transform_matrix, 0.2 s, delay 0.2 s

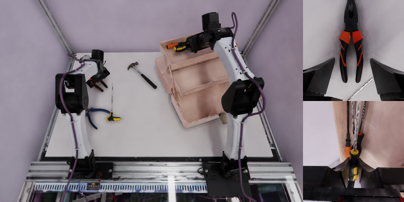R 566 -156 243, 68 17 -72, -66 -30 -69, 21. L 504 359 31, 39 45 -81, 75 -67 -1, 88. Camera -126 11 858, 51 2 -86, 1 -100 -2
right matrix: 0.328 -0.658 0.678 0.566 -0.940 -0.296 0.167 -0.156 0.091 -0.692 -0.716 0.243; gripper: 0.021
left matrix: 0.540 0.746 0.391 0.504 0.598 -0.666 0.446 0.359 0.593 -0.007 -0.805 0.031; gripper: 0.088

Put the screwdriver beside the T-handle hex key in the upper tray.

right matrix: 0.336 -0.691 0.640 0.570 -0.938 -0.305 0.163 -0.154 0.083 -0.655 -0.751 0.216; gripper: 0.036
left matrix: 0.543 0.743 0.392 0.502 0.603 -0.670 0.433 0.359 0.584 0.001 -0.812 0.018
